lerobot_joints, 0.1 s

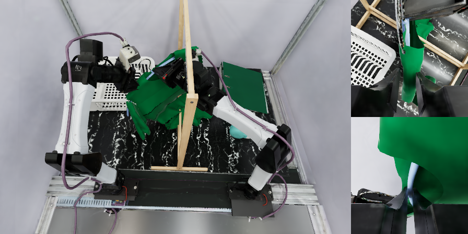R joints 46 103 96 0 5 71, 377 124 381, 74 66 -10, 16 -32 -93, 7. L joints -1 88 110 -72 43 36, 326 200 360, 46 -70 -55, -82 -57 3, 25. Camera -135 45 918, 50 0 -87, 3 -100 2
{"right_j1.pos": 46.4, "right_j2.pos": 102.7, "right_j3.pos": 96.1, "right_j4.pos": 0.3, "right_j5.pos": 4.9, "right_j6.pos": 70.6, "right_grip.pos": 8, "left_j1.pos": -1.4, "left_j2.pos": 87.5, "left_j3.pos": 109.7, "left_j4.pos": -71.8, "left_j5.pos": 43.5, "left_j6.pos": 36.4, "left_grip.pos": 29}

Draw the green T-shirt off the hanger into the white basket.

{"right_j1.pos": 44.8, "right_j2.pos": 102.8, "right_j3.pos": 98.3, "right_j4.pos": 3.2, "right_j5.pos": 7.3, "right_j6.pos": 73.7, "right_grip.pos": 0, "left_j1.pos": -0.8, "left_j2.pos": 87.5, "left_j3.pos": 109.8, "left_j4.pos": -73.8, "left_j5.pos": 41.4, "left_j6.pos": 37.2, "left_grip.pos": 1}
